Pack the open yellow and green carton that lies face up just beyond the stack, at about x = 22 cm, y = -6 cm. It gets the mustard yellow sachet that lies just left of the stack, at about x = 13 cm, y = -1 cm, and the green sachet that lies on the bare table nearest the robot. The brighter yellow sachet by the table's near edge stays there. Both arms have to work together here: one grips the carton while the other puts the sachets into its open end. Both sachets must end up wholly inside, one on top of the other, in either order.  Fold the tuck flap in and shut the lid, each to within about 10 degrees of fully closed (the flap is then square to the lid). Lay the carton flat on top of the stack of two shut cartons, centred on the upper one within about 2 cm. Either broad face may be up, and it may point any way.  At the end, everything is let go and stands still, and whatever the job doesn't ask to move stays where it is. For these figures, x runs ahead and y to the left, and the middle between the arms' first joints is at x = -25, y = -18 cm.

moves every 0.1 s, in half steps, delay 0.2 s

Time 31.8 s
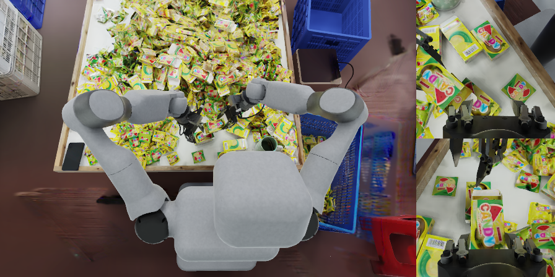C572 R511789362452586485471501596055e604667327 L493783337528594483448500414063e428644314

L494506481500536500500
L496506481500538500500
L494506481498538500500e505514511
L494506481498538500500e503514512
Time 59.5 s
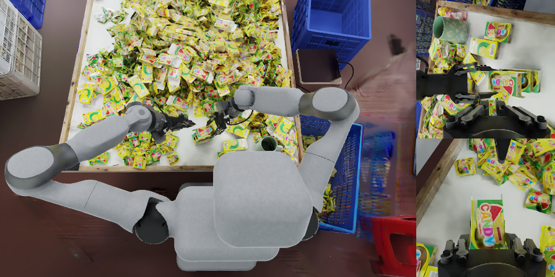C572 R498790354451586483471502596055e600669330 L486764348562575522430566473010e387660277

R498504500503500492490 L493492493
R498502500503500494490 L495492493
R498502500503500494490 L495492493
R496502502503502492490 L495494493
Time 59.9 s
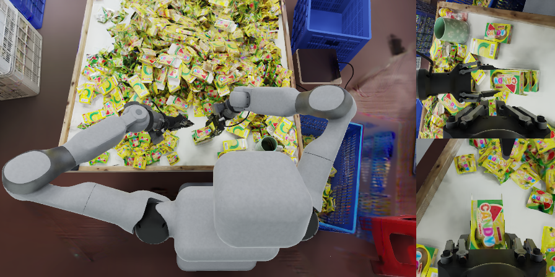C572 R497790353456589485471502596055e597667330 L485762347562575522430566473010e386661275

R498502502503502494490 L495496493
R500504502 L499498494
R504508502 L501500494
R504512502 L500500496
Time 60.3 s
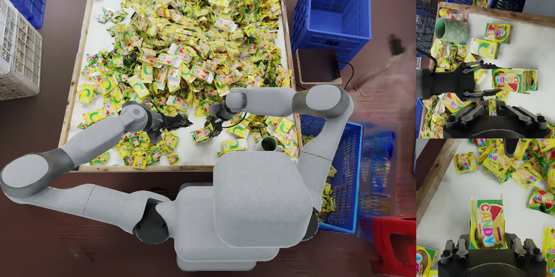C572 R496791352459590486471502596055e594666331 L484761347562575522430566473010e385661273

R504514502 L500500496
R506516503 L500500496
R506514505
R508510505
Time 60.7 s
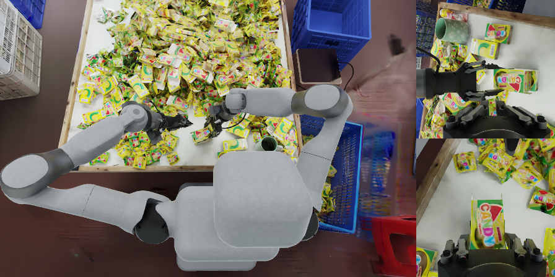C572 R496792352459590486471502596055e594667331 L484761347562575522430566473010e385661273

R506506505
R506506505
R506506505
R506506505
R506504505
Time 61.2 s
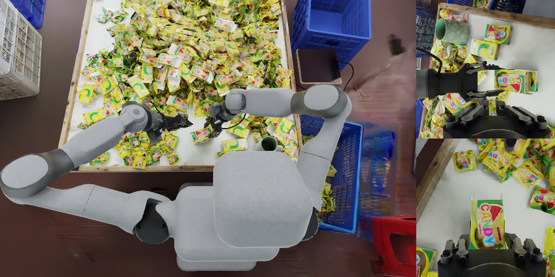C572 R496793352459590486471502596055e594668331 L484761346563575521430566472010e385661272

R504502502
hold
hold
hold
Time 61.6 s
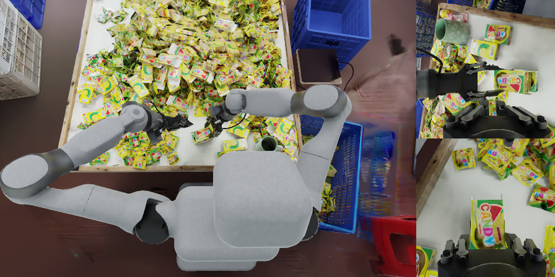C572 R497794353459590486472502596055e594668331 L484761346563575521430566472010e385661272

R500500500500500498514
R500500500500500498514
R498498500500500500513
R500498502500500500505
hold
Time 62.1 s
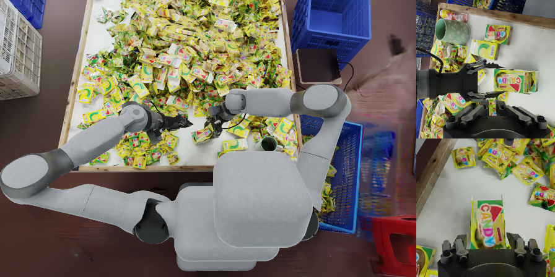C572 R497794353460591486472502596066e593668332 L484761346563575521430566472010e385661272

hold
hold
R502488500
R508476501
R510470503
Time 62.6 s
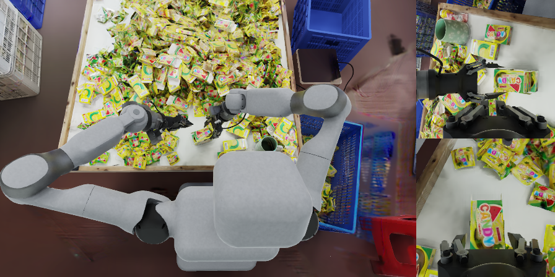C572 R497793353460591486472502596068e594667331 L484761346563575521430566472010e385661272

R510472503
R508472503
R508472503
R508472503
